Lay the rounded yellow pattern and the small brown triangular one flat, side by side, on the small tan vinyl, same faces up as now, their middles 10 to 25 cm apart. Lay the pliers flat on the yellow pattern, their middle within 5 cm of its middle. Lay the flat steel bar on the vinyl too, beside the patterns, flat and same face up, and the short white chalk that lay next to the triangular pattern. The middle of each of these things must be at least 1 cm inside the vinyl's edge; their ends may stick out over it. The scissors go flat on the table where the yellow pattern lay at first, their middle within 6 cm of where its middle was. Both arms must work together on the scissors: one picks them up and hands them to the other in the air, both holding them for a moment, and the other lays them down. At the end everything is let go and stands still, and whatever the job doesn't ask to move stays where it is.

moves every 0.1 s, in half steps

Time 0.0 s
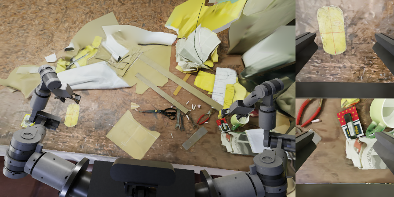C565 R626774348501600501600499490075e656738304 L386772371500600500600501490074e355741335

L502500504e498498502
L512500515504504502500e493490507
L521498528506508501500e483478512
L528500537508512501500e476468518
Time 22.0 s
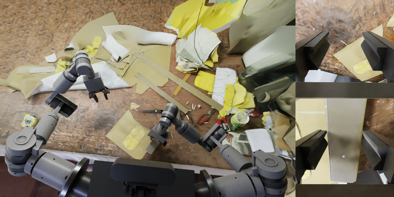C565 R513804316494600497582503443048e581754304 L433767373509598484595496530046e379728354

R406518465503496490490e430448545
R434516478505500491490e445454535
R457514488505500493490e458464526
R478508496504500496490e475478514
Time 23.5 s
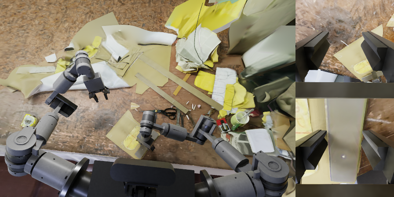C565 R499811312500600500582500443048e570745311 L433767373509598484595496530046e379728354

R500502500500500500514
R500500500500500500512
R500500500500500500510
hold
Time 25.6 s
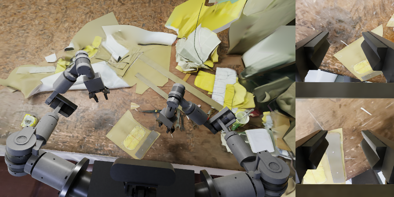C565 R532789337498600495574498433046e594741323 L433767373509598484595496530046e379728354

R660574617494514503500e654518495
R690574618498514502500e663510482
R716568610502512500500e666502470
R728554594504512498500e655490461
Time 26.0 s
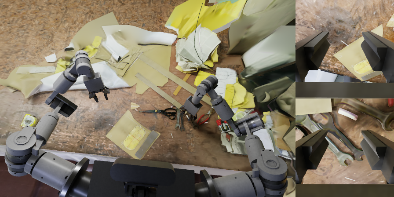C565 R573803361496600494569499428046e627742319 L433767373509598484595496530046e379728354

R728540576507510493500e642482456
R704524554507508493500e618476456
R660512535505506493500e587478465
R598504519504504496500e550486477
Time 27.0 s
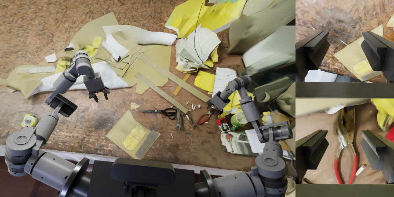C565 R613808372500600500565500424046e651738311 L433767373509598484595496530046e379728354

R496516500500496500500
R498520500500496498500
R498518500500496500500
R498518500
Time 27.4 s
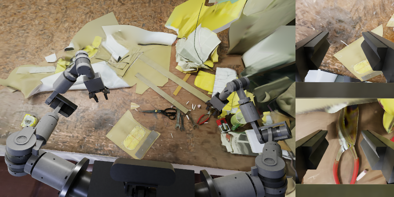C565 R613811373500600500568500426046e651739310 L433767373509598484595496530046e379728354

R500518500
R500514500
R500508500
R500504500500500500490
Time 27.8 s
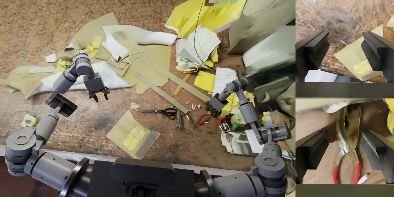C565 R613814373500600499568500426046e650739310 L433767373509598484595496530046e379728354

R500500500500500498490
R500500500500500500480
R500500500500500500480
R500500500500500500482
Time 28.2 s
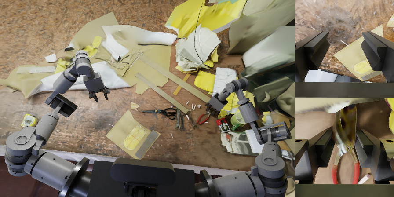C565 R612814373500600500568500426029e650739310 L433767373509598484595496530046e379728354

R500500500500500500484
R498496498497500506490
R496494496491500513490
R489494493493500511490
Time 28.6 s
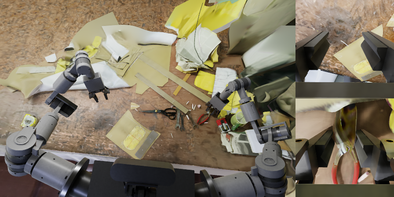C565 R612813373495600496568501427029e650739310 L433767373509598484595496530046e379728354

R485494489495500507490
R483494488
R483494488
R487486491502500498490
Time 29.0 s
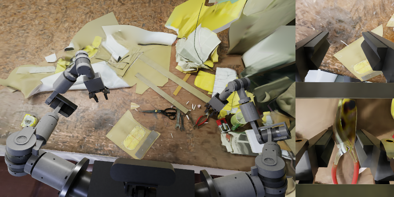C565 R609813370493600494568500427029e650739310 L433767373509598484595496530046e379728354

R491478495504500496490
R471446489
R446418483502500498490
R438410484
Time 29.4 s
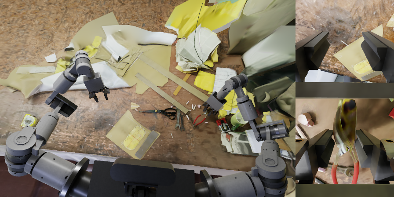C565 R603802367496600496567500426029e648738313 L433767373509598484595496530046e379728354

R438408484502498498490
R440408484
R436406484504500498490
R463446492
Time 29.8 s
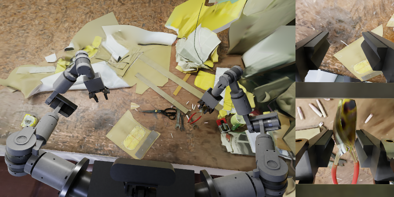C565 R589781363497600497567500426029e638734323 L433767373509598484595496530046e379728354

R490488501
hold
hold
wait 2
R484506500498500502490e490502503
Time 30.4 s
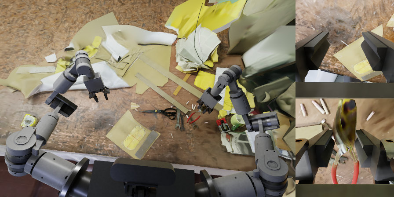C565 R588781363497600498568500426029e636734324 L433767373509598484595496530046e379728354

R442520500496500504490e463508510
R387536495494502505490e423516516
R340548485492502505490e387518519
R304556473492500503490e361516516
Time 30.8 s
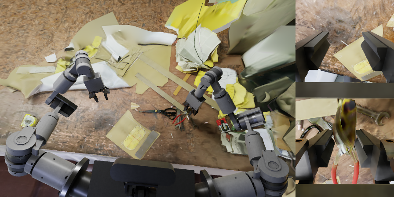C565 R561789361494600493566498425029e618737327 L433767373509598484595496530046e379728354

R285558457494500501490e342508507
R277556437498498498490e333502494
R290550424501496494490e335494482
R305544416505496493490e342486469
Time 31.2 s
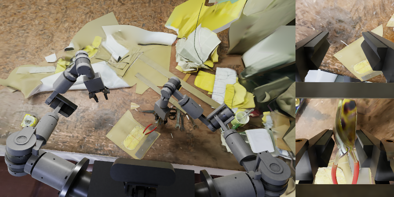C565 R521800350497600491566496425029e587737326 L433767373509598484595496530046e379728354

R333536416510496495490e361484459
R366526427512494495490e387484459
R406518445510496495490e416484466
R444508465508498497490e452490479
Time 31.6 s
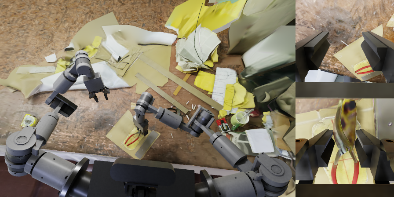C565 R491807334500600499567499426029e562734318 L433767373509598484595496530046e379728354

R479502486e483498492
hold
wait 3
R500508500
R500514500
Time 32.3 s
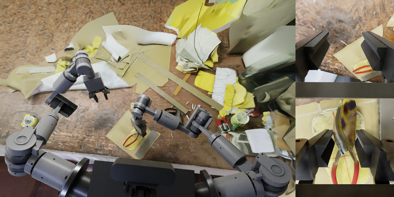C565 R490808334501600500567500426029e560733317 L433767373509598484595496530046e379728354

R500516500
R500516500
R500512500
R500506500e499512486
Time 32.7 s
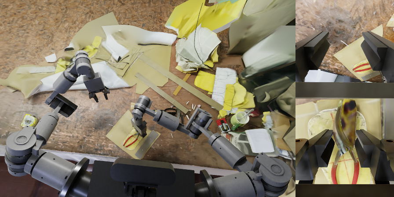C565 R490810334501600500567500426029e561734316 L433767373509598484595496530046e379728354

R500504500500500500514e497510486
R500502498498500500513
R500500500500500500510
hold
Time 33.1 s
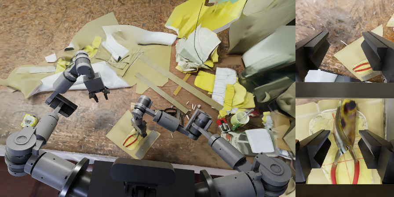C565 R490811334501600500567500426039e560735315 L433767373509598484595496530046e379728354

hold
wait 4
R500482500
R500464500
R513448515502484502506
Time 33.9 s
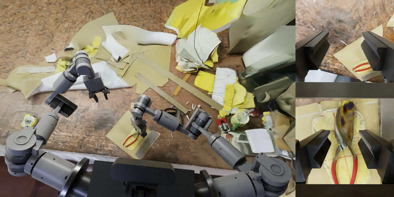C565 R490807334501600501568500426039e560734315 L433767373509598484595496530046e379728354

R527438530504470502506
R532436535504468502505
R532436535506468501500e524488524
R518462520504482502500e511500507
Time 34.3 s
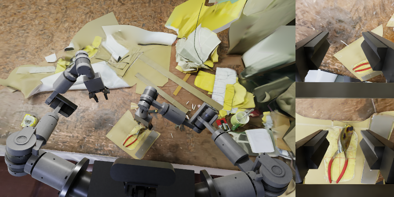C565 R496793341499600504583503445044e565731322 L433767373509598484595496530046e379728354

R505492506
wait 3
Re502500500
R502502502500496500500e504502502
R505504506500490502500e508502503
